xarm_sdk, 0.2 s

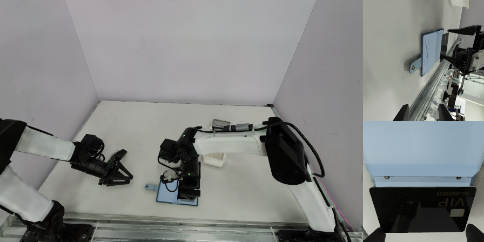R 169 -23 40, -2 -10 -99, 100 -7 -1, 84. L 180 217 65, -7 -88 -47, -3 -47 88, 31. Camera -183 19 664, 76 0 -65, 2 -100 2
right.set_servo_cartesian([169.1, -23.5, 40.0, -179.5, 5.8, 86.2])
right.set_gripper_position(761)
left.set_servo_cartesian([180.3, 217.5, 64.6, 118.0, 0.4, -4.3])
left.set_gripper_position(284)

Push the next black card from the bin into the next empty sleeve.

right.set_servo_cartesian([170.4, -17.8, 47.1, -179.7, 6.8, 85.2])
right.set_gripper_position(700)
left.set_servo_cartesian([180.3, 217.4, 64.7, 117.9, 0.5, -4.3])
left.set_gripper_position(285)
